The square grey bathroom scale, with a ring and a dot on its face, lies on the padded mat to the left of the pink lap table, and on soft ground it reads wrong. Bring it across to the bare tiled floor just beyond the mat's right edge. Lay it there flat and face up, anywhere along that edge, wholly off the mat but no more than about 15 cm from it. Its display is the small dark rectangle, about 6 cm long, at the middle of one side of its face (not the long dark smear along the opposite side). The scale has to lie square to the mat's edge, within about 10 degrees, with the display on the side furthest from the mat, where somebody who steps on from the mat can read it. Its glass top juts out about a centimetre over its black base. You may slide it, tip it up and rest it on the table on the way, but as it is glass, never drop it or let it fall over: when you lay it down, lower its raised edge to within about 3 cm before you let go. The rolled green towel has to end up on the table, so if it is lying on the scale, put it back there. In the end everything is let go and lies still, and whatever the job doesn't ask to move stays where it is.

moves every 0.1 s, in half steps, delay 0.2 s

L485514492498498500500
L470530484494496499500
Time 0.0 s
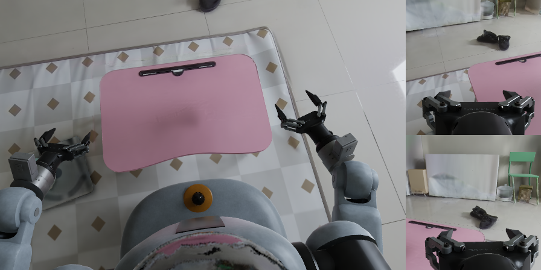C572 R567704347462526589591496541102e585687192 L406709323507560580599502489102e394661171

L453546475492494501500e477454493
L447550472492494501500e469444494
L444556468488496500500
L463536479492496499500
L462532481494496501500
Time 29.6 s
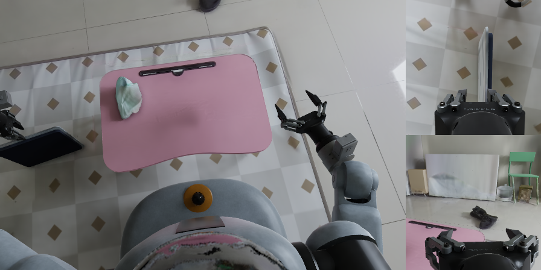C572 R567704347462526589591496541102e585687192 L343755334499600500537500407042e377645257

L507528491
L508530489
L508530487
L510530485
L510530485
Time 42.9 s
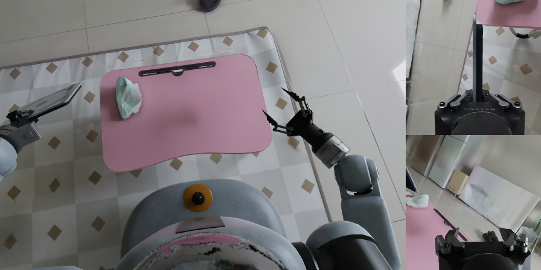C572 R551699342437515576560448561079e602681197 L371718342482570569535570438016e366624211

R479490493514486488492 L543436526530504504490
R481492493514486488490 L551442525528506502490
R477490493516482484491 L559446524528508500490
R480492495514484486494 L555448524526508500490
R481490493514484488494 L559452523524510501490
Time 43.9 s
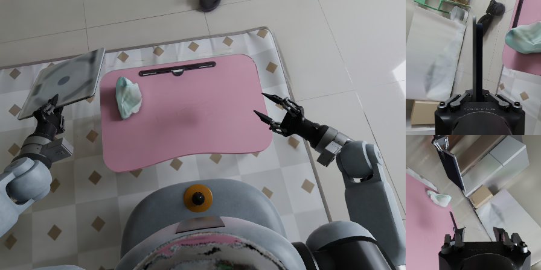C572 R541696338422516560527421556056e609680205 L398703348492541591529588463016e366624211

R484490496509488491500e531482521 L556464516518514503490
R487492494509488491500 L557468512516516502490e502520500
R483492492512486490500 L565468511516520502490e502522498
R481490493514484488500 L579464513518524501490
R487492494509490491500e527480520 L553466513514516500490
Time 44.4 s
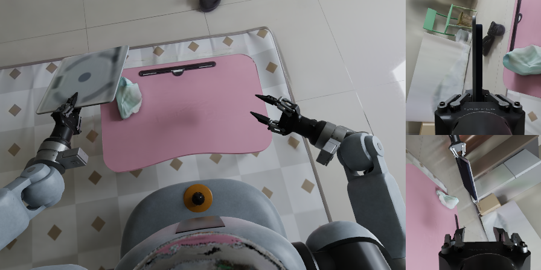C572 R537695336417519552512414550056e613678210 L414701348506532594523592467016e367628213

R487490494509490493500e531476521 L551468511512516500490
R482494487512486490500 L561470511512522500490
R479492489514484488500 L582472507512528498490
R485488494509490495500e529476522 L551474509510518499490
R484492502504494499500e531472523 L545472510508516497490
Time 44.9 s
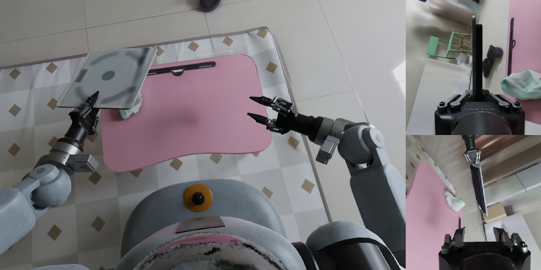C572 R534694334414522545498409541056e618675214 L430700348525527593518593468016e367632215

R480504501 L559474510508522497490
R475504505 L581472509509528495490
R475502509e515490524 L579474509509528495490
R472502510e520486529 L573476510507526495490
R473506508 L571478510505526495490
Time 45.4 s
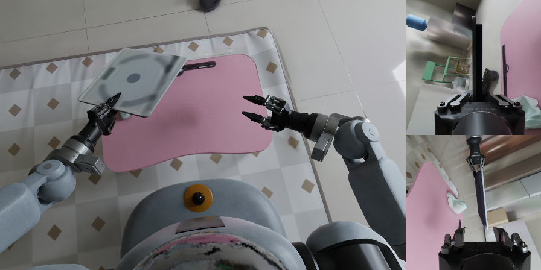C572 R529694336413522544496408539056e621673219 L446701347543525587514593466016e368637218

R472506510 L571480510505526495490
R474504511e510494528 L563482509503524494490e509536519
R479504509e516486527 L553484510503520494490e510534516
R483504504 L541478512505514495490
R490502501 L522474513506506497490
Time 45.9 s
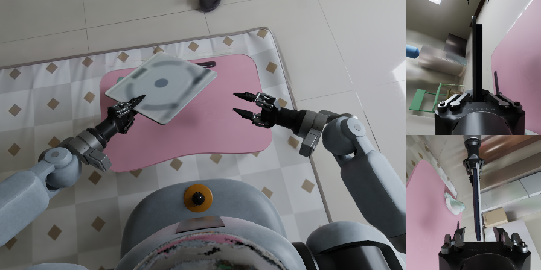C572 R523696339413522543496408539056e623673224 L462703346562526574509591461016e369644223

R490500503 L522474513505506497490
R487500504e515484520 L525474512505508497490
R487500506e519478525 L529472510505510495490
R490504503 L523472511507508495490
R492502503 L519474511505506497490
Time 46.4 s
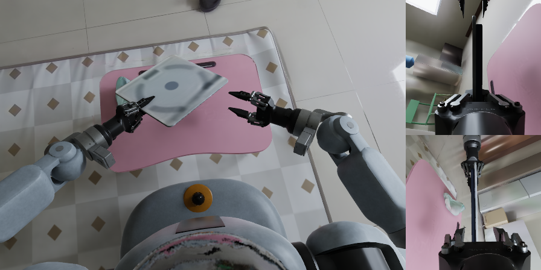C572 R520696340413522543496408539056e624671228 L467704346567526569507591459016e370647226

R492500503 L519476511505506497490
R492500503e512486516 L521474509505506495490
R492502503e516482518 L521474509505506495490
R496502499 L513476508505504497490
L509474509506500497490
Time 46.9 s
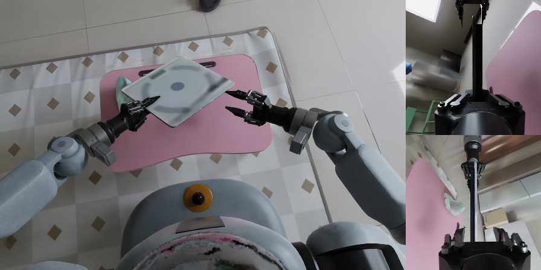C572 R518697341413522543496408539056e626670231 L471705346571526566506590458016e371649227

L507472511506500497490
L509470509505500497490
L509470507505502495490
L509470507507500495490
L505476509505500497490
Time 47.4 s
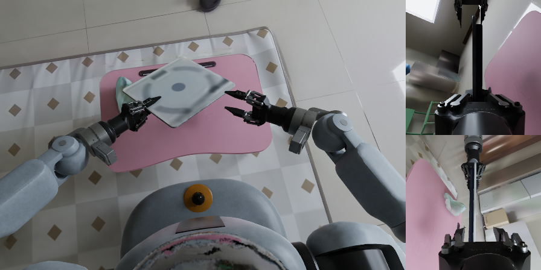C572 R518697341413522543496408539056e627669232 L471705346571526565505590458016e371650228

L501486506
L502492502
L502496500
hold
hold
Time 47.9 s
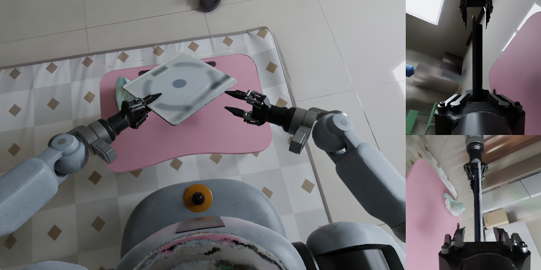C572 R518697341413522543496408539056e626669232 L472702347571524566507591459016e371649228

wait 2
R474506512
R448514525
R440512528
R448508525
R458508522e479524533
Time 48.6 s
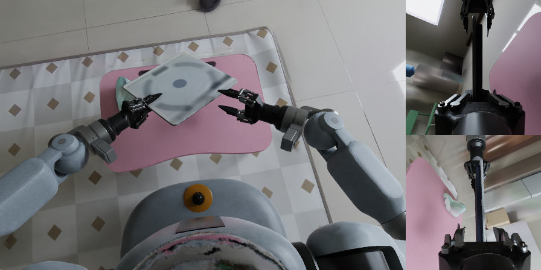C572 R511700344413523543496408540056e623674236 L472702347571524566507591459016e371649228

R471506516e490510527
R478504513502498498488
R478504511502500498488
R480504511500500500491
R483504508
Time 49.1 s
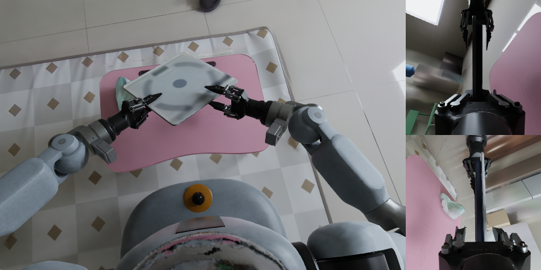C572 R503701348413522543496408539047e618679242 L472702347571524566507591460016e371649228

R487504508
R487504508
R489504507
R491502507500500500487
R491502505500500500487e501498510
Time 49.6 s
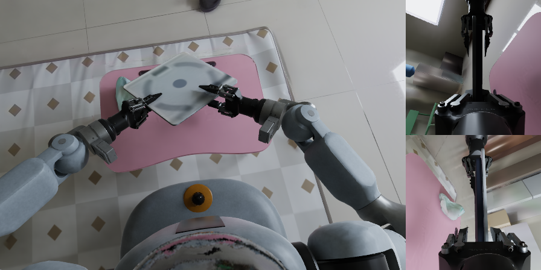C572 R500702349412522543496408539045e616681244 L472702347571524566507591460016e371649228

R495502503502500498460e503496508
R500500502502500498466
R500500502500500500479
R502504500500500500485
R502504500500500500485
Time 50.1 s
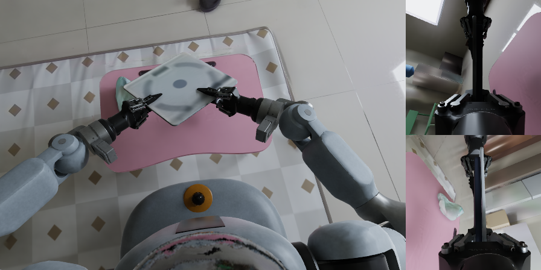C572 R498702350412522543496408539016e615682245 L472702347571524566506591459016e371649228

R502502500500500498485
R500502502
R500502500
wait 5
L500500500500500500530
L500500500500500500530
L500500500500500500524
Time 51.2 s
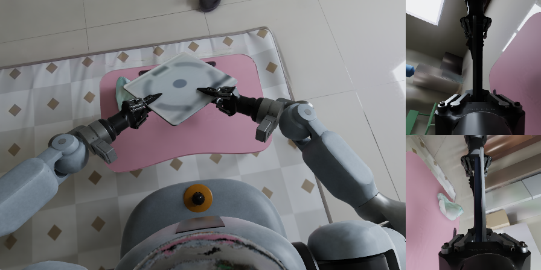C572 R498702350413522543496408539016e615682245 L472702347571524566507591460019e371649228

R499492504 L500504498500500502506
R499490504 L500506498
R499490504 L501506496
R499490504 L501506496
R499492504 L479500479
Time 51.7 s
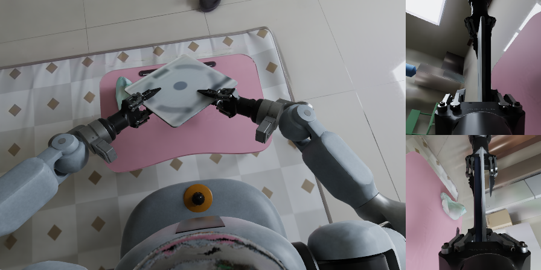C572 R499704349413524543495408539016e615682245 L472701347571523567507592460045e370648227

R500492502 L459494462
R500494502 L444494454
R500496502 L440494453
R500496502 L451498463
R516500514500506502490 L448500468
R531496527499514504490 L443506464
